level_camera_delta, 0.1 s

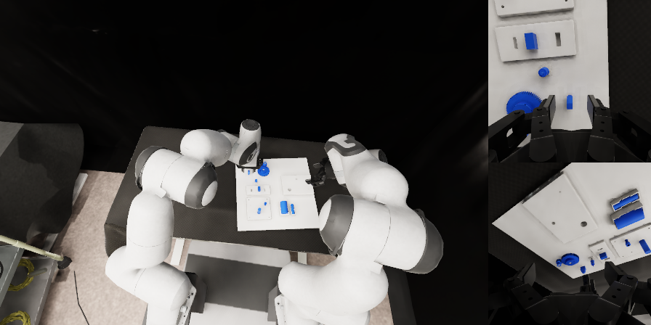R 314 978 551, -50 82 29, -51 -1 -86, 85. L 40 1084 632, 1 100 -3, -100 1 4, 40. Camera 1156, 1 85 53, 100 -2 0

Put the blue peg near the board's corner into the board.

R500500500500500500501 L504508515503502501501
